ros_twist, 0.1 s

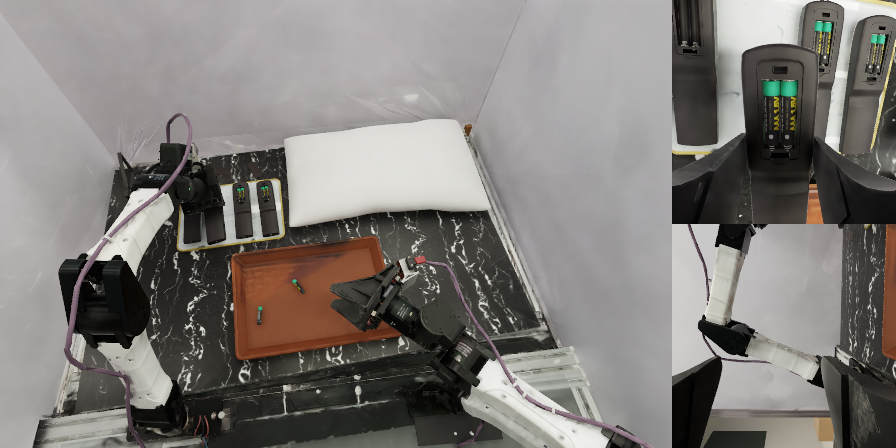R 171 -69 237, 65 76 0, 0 0 -100, 82. L 490 240 122, 59 -5 -80, 17 -97 18, 49. Camera -83 -50 917, 52 -3 -85, -8 -100 -1

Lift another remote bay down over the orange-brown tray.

right_twist: {linear: {x: 0.000, y: 0.000, z: 0.000}, angular: {x: 0.05, y: 0.00, z: 0.00}}
right_gripper: {position: 0.082}
left_twist: {linear: {x: -0.098, y: -0.053, z: 0.047}, angular: {x: -0.44, y: -0.26, z: 0.21}}
left_gripper: {position: 0.007}
